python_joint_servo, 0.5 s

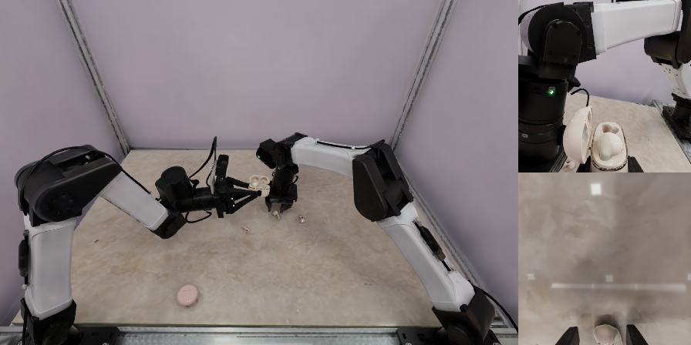R joints 40 146 128 -66 -5 44, 385 -56 23, 2 14 -99, -6 -99 -14, 33. L joints -39 116 46 78 46 -16, 291 14 189, 10 -99 10, -98 -8 19, 23. Camera -179 -11 642, 77 1 -64, 1 -100 -1
right.servo_j([0.703, 2.540, 2.232, -1.152, -0.086, 0.771])
right.gripper.move(0.033)
left.servo_j([-0.672, 2.024, 0.810, 1.359, 0.795, -0.286])
left.gripper.move(0.023)

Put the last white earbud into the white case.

right.servo_j([0.704, 2.552, 2.233, -1.154, -0.085, 0.774])
left.gripper.move(0.017)
